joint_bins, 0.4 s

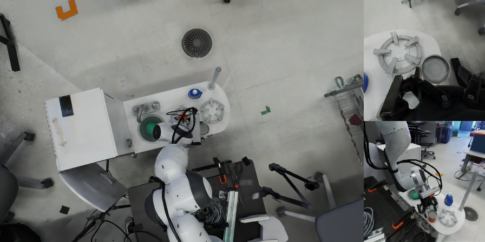R joints 17 75 -14 -93 -46 143 -29, 526 -89 55, -8 -65 -75, -99 11 1, 86. Camera 497 21 1503, 7 -1 -100, -19 -98 -1

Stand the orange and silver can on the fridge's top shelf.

127 136 128 135 128 128 128 250
